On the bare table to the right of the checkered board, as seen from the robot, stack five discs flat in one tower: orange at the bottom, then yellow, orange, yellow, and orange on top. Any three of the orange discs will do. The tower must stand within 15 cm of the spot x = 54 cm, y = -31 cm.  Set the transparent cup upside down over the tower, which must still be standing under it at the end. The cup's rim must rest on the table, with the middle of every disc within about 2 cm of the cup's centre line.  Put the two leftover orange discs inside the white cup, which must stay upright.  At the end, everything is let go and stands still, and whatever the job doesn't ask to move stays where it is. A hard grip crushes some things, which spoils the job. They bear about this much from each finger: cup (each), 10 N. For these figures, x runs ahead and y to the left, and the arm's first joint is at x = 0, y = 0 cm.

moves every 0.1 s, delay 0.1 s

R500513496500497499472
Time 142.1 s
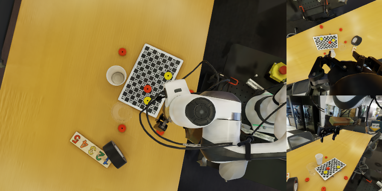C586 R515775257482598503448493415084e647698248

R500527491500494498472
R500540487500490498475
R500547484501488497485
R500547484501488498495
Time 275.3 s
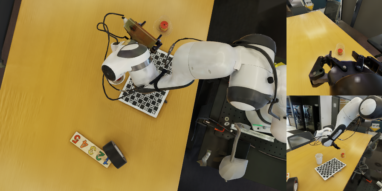C586 R507829345548560564577507437080e574723282

R501472488496501496500
R503484490496501496500
R504492492496502496500
R505496493496502497500
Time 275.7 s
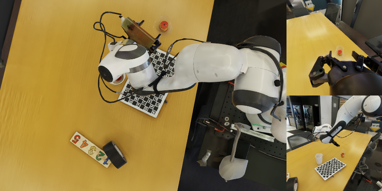C586 R506821343548560564577506437080e576720280

R504496493497502497500
R504496493497502497500
R502496494497501497500
R501497496
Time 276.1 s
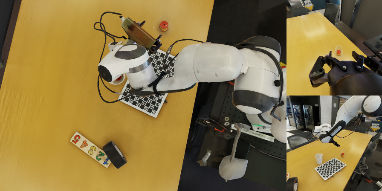C586 R507821342549560563577504436080e576720280

R500498499
hold
hold
R500502501
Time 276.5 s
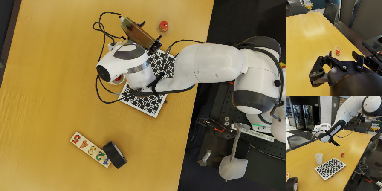C586 R507819341550560562577502436080e576720280

R500502501
R500502501
R500502501
hold
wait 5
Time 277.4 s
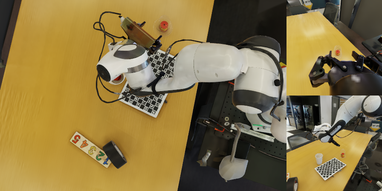C586 R507820342551560562577501436080e576720280

hold
hold
hold
hold
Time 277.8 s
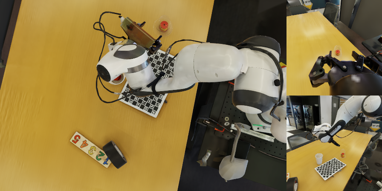C586 R507820341551560562577501436080e576720280

hold
hold
hold
hold
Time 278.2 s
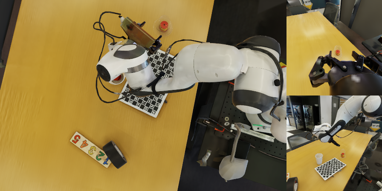C586 R507820342551561562577502436080e576720280

hold
hold
hold
hold
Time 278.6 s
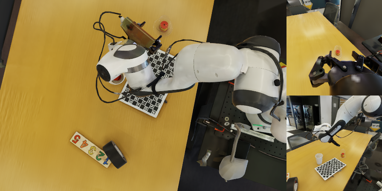C586 R507820342551561562577501436080e576720280

done
